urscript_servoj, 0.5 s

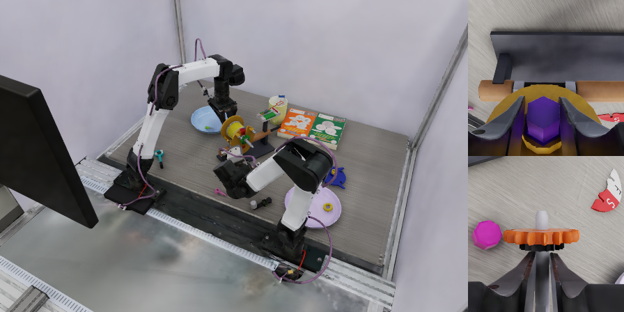R joints 79 83 26 11 61 10, 190 -75 79, 92 17 -34, 33 -80 50, 11. L joints -22 122 113 -82 0 -83, 360 119 132, 0 0 -100, 87 -49 0, 24. Camera -623 -412 1006, 65 33 -69, 45 -89 0
servoj([1.3810, 1.4523, 0.4594, 0.1913, 1.0715, 0.1826]) # right
rq_move(221) # right
servoj([-0.3915, 2.1261, 1.9772, -1.4278, -0.0078, -1.4500]) # left
rq_move(185) # left

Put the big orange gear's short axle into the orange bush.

servoj([1.3541, 1.5670, 0.4737, 0.4997, 1.0075, -0.4677]) # right
rq_move(255) # right
rq_move(255) # left
